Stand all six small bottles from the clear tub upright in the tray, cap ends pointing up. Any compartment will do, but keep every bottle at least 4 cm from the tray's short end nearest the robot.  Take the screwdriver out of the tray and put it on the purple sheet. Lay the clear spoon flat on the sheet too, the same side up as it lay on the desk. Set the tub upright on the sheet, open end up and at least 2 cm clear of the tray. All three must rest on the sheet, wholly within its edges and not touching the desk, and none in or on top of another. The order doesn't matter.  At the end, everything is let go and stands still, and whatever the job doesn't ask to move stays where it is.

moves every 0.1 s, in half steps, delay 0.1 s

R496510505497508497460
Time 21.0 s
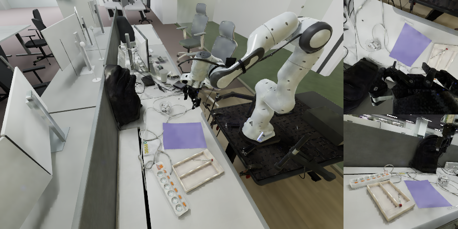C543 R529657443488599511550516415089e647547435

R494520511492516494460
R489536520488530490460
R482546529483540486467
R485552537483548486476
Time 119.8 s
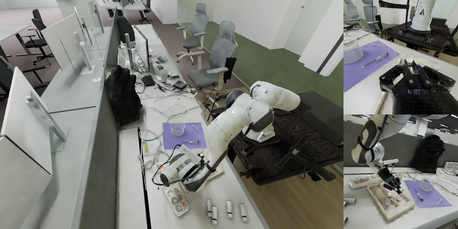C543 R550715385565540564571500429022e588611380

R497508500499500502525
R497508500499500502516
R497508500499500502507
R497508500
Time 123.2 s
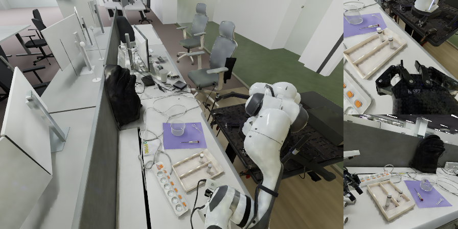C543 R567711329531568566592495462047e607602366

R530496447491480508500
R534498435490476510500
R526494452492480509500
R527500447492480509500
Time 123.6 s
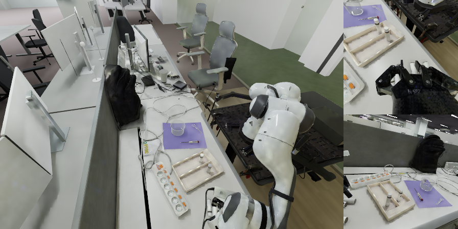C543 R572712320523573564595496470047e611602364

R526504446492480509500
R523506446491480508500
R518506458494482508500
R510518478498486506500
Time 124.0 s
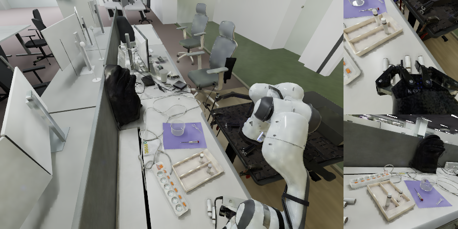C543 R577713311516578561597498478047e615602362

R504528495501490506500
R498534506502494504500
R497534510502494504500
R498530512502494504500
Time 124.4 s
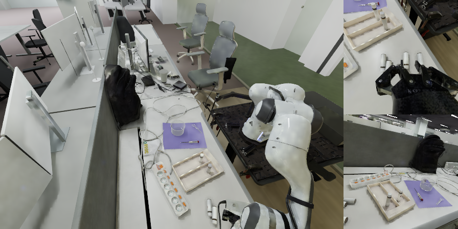C543 R579716308513579560598499480047e616603361

R498524512502494504500
R500520513502494504500
R500520516503494503500
R500518516503494503500
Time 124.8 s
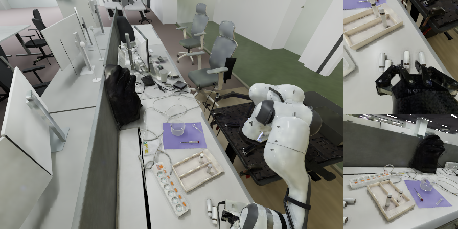C543 R578720308513579560598499481047e616604360

R499514514503494503500
R498508512503494503500
R498504512503494503500
R500502510503496503500
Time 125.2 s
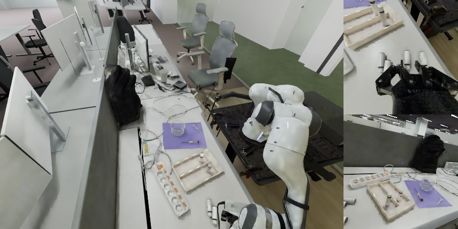C543 R579722309513579560598499481047e616605360

R500502510503496503500
R500502510503496503500
R500502510
R501500506
hold
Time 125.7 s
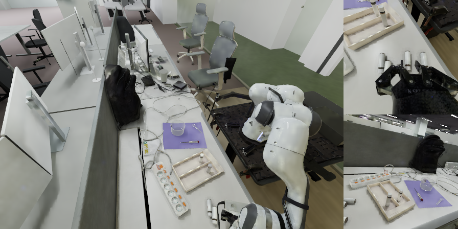C543 R578722310511579561598500482047e616605360

hold
R499496502
R497496503
R497496503
R497496503
R499496502
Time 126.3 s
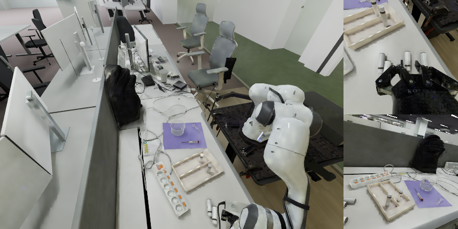C543 R579722310511578561598500483047e616605360

hold
hold
hold
hold
hold
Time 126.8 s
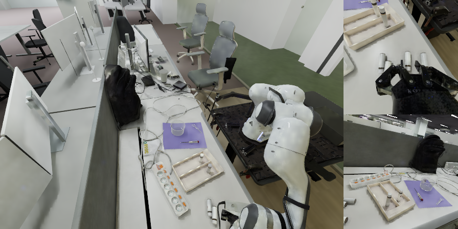C543 R578722310510578561598500483047e616604360

hold
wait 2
R502514504
R504528508
R506540512498498499500
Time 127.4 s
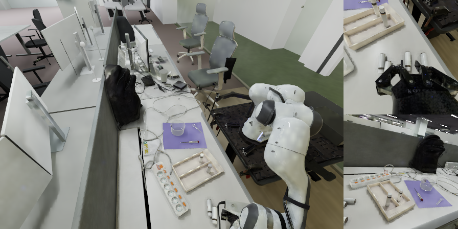C543 R578722311510579561599500483047e616604360

R506548512
R504544511
R502540507
R499530502
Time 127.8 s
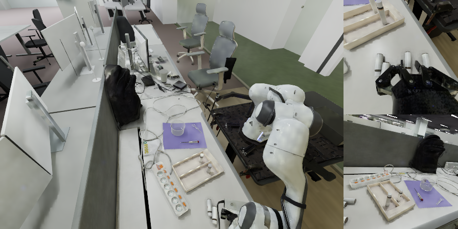C543 R579727313510579561599500483047e616604360

R498522499
R497514495500500500495
R497510495500500500495
R497510495500500500490
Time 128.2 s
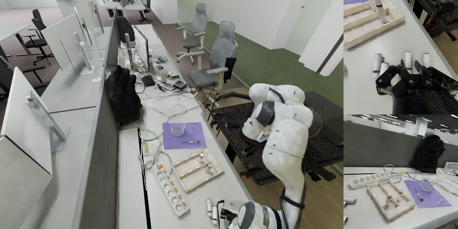C543 R580729313510579561599500484043e616605360

R497510495500500500494
R497510495500500500495
R497510495
R497510495
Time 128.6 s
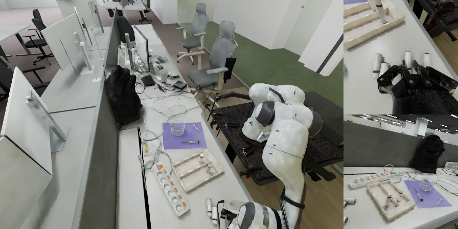C543 R580729313510579561599500484035e616605360

R497510495
R497508495
R497506495
R497502495
hold
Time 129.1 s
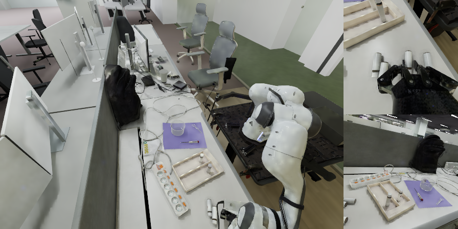C543 R580730313510579561599500484035e616606360

R500500500501500498465
R500500503503500500465
R501500506503500500467
R501502506503500500477
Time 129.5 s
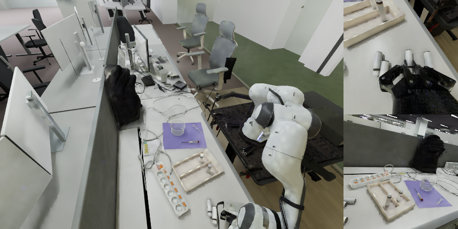C543 R579730312510579560599500484023e616607360

R501502506503500500478
R501502506501500498478
R501502506
R501502506
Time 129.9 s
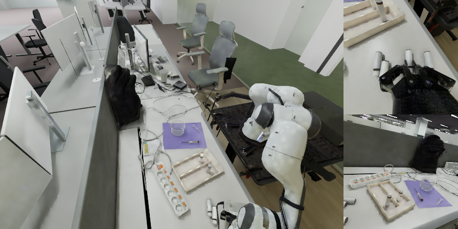C543 R579730312510579561599500484022e616607360

R502502504
R502502504
R503476503
R503450503
R503412503
R503374503
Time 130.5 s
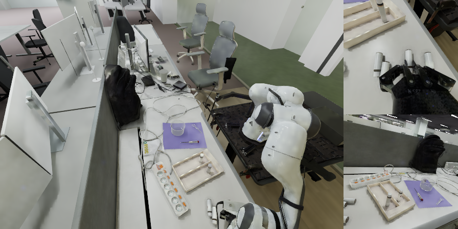C543 R579729313510578561599500484022e616606360

R488366521481496498490
R473374543467492496490
R462404569454490496490
R458432590447488496490
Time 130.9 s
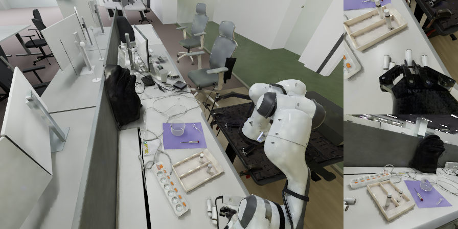C543 R574716313508583555599500485022e616595365

R464452599444486493490
R471460603443486495490
R478462598441488493490
R481460590438488494490
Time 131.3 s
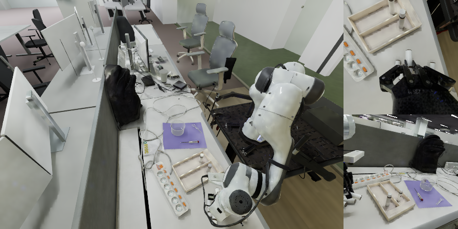C543 R562712324507594533600495492022e612577380

R478458585437488495490
R473456581438490497490
R469456580440490498490
R461456579440490501490
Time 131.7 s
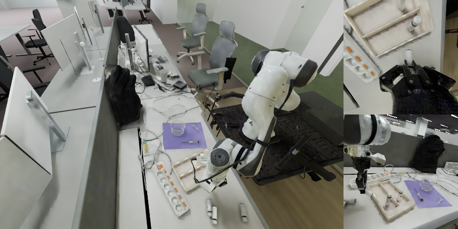C543 R555711335510599505599490501022e610567394

R457458578441490503490
R453460580442490505490
R450460581444490506490
R447462578444490506490
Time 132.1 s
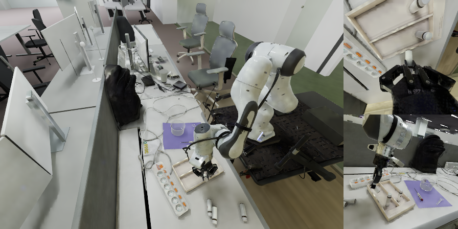C543 R548708346515596476599487509022e605563408

R446464577445490507490
R448466574445490504490
R446470570445490502490
R441472563443490503490
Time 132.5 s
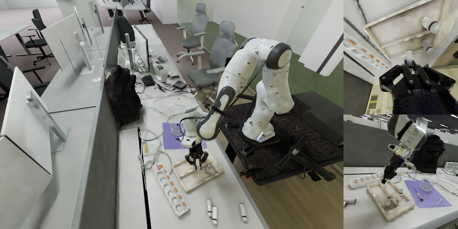C543 R539705358516586452598491517022e601563420

R435484558442490502490
R430492554441492503490
R443522536452494502490
R455542520466498504490
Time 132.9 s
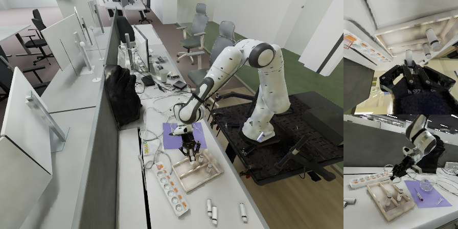C543 R532703370521570432597496525022e594568432

R469550503477500502490
R482544491485500503490
R486534489490502502490
R486522491493502505490
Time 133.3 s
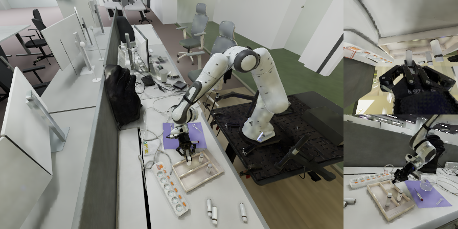C543 R528712372523563425596497527022e585577438

R487516494496504505490
R487512497498504506490
R487508500498504506490
R487510500498504506490e496506505
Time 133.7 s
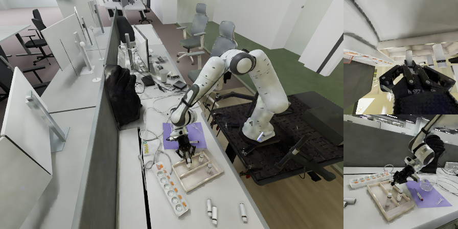C543 R528716371523561424596498528022e582581439

R489512501499504507490e495508506
R489514501501504506490
R489512504501504506490
R489508504501504506490
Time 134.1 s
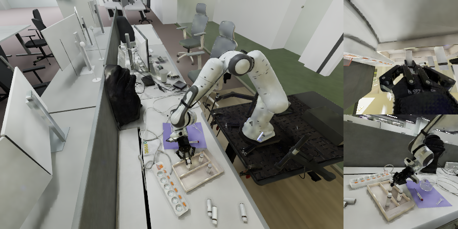C543 R528718371523560424596498527022e581583439

R491502505501504506490
R491500505502504507490
R489498507502502507490
R491498505502502507490
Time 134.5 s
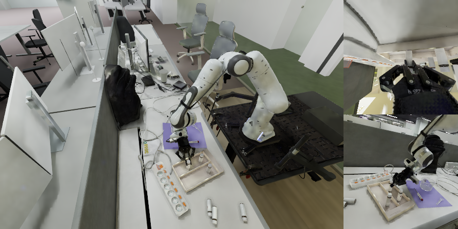C543 R528719371523560424596498527022e580584440

R493496505501502506490
R496496505
R497496503
R500496503
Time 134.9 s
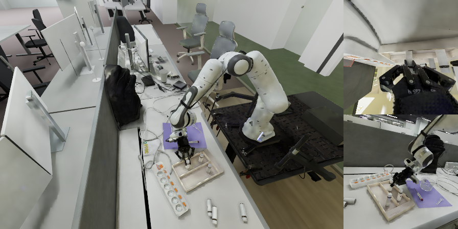C543 R527719371522561424596500527022e581584440

R502496501
R504496501
R506496502
R506496502
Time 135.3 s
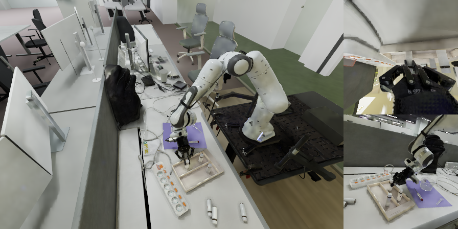C543 R526719371520561424597500526022e581583440

R506496502
R504496501
R503496500
hold
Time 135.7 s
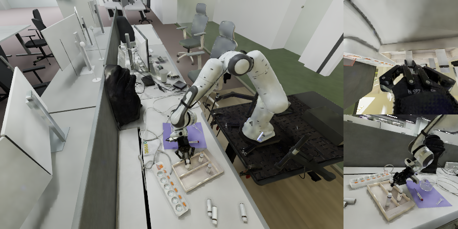C543 R527719371520561424597500526022e581583440

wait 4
R500504500
R500506500
R500508500
R500512500
R498510499
R498510499
R497510500500500500524
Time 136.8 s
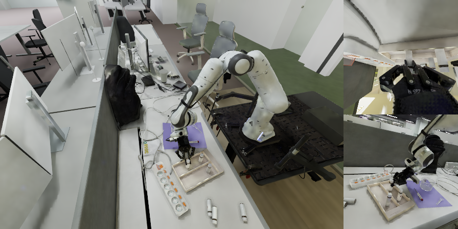C543 R527718371521561424597500526022e581582440

R497510500500500500524
R497510500500500500524
R497510500500500500516
R498510499500500500507
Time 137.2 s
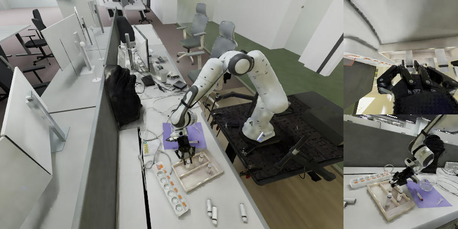C543 R527718371521561424597500526043e581583440

R497510497
R497508497
R494506498
R494502498
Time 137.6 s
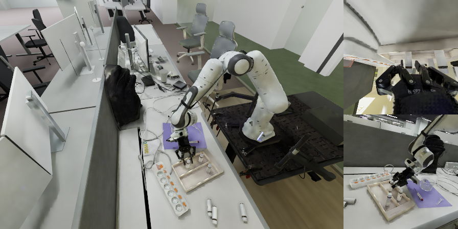C543 R528719372521561424597500526046e581583440

R494500498
R494500498
hold
R498480499
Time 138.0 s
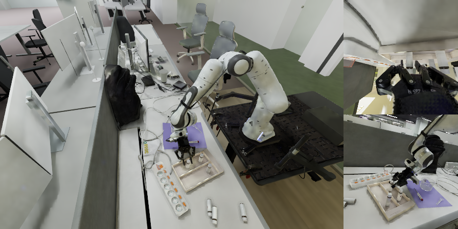C543 R527720371520561424597500526046e581583440

R500460500
R502426501e536452506
R506394502e555430506
R524376489508502496500
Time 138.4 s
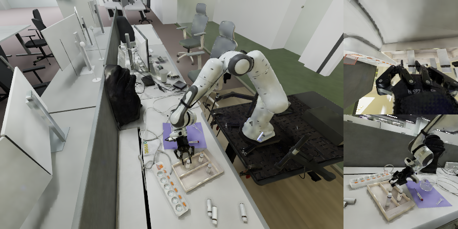C543 R525717371519562424597502526046e582581439

R548374482517502495500
R576406466529504495500
R595440456541506497500
R589470464540506499500
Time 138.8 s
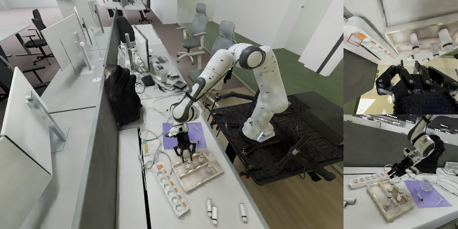C543 R525703367518564426597501524046e589573437

R591484460544508500500
R587490462546510501500
R574490475540510501500
R577490472543508501500
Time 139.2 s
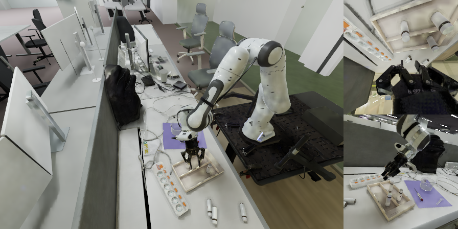C543 R536701356515579440598497520046e599564426

R577490472546508501500
R566490479540508501500
R567490474542508503500
R570490474546508504500
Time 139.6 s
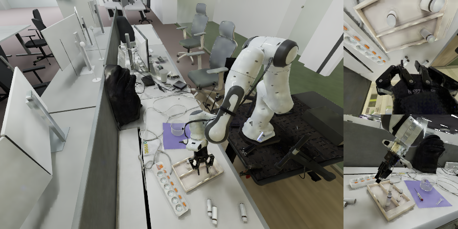C543 R546701347514588455598493516046e606560418

R559492484540508504500
R560490477542510506500
R563490473543510507500
R551492482539510506500
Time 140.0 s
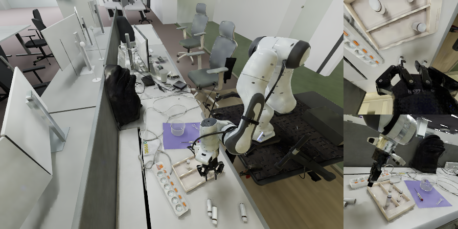C543 R555701339512596473599491512046e611559411

R555490473539510506500
R555490470543510504500
R546488478539510503500
R547490471540510504500
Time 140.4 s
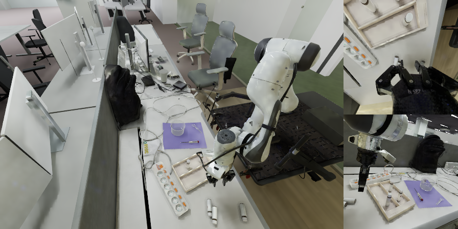C543 R565701332509599491599492507046e616558404

R548494467545512505500
R537500473540510504500
R537502463543510504500
R537506461546512504500
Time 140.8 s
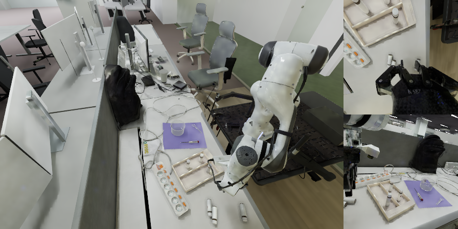C543 R574699325508599508600492502046e618560398

R525506469542510506500
R529506461543510507500
R531506458546510509500
R522504464542510508500
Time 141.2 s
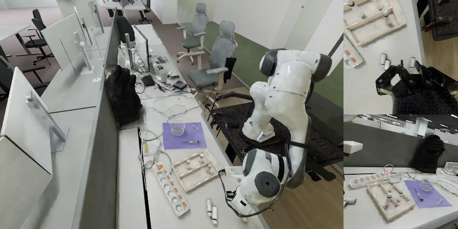C543 R583699318509596526600491498046e618565389

R525504456544510510500
R526506455546510509500
R516504461541510510500
R514526460540510511500
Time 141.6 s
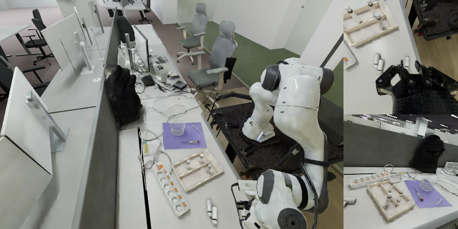C543 R592699310510590543599492493046e618575378

R513546464540510511500
R502546476534508512500
R489560488524506512500
R479564501517504511500
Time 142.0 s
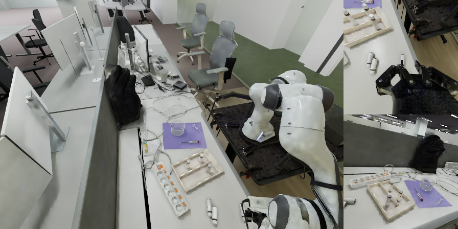C543 R599705304511582556599494489046e619588367

R471552510514504511500
R470542515511504512500
R473532514508502512500
R474526513507502511500
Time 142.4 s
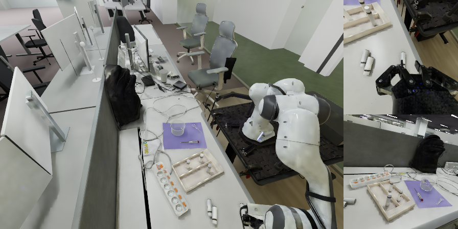C543 R599715304511580559599495488046e618596363

R476522511506502512500
R475520508504502511500
R474520507504502511500
R474514507504500511500
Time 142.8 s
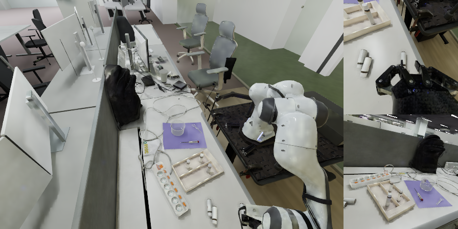C543 R599718305511579560599495488046e618598362

R474514507503500513500
R475514508503500513500
R476516511503500513500
R476512511503502513500
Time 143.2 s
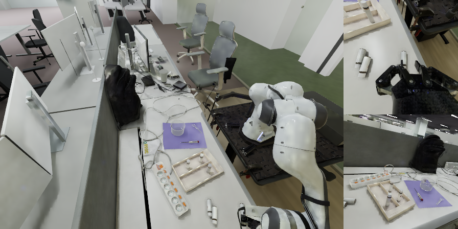C543 R599721305511579560599495488046e618600361

R476506511501502511500
R476502511502502510500
R477500510502502510500
R477498510502502510500
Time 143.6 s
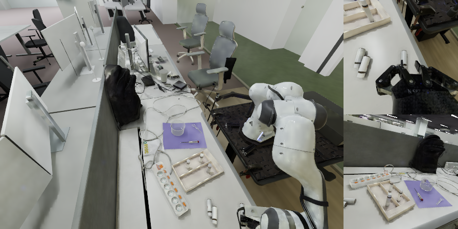C543 R599722305511579560599495488046e618601361

R477498510502500510500
R480498509502500510500
R488498508502500507500
R495498506
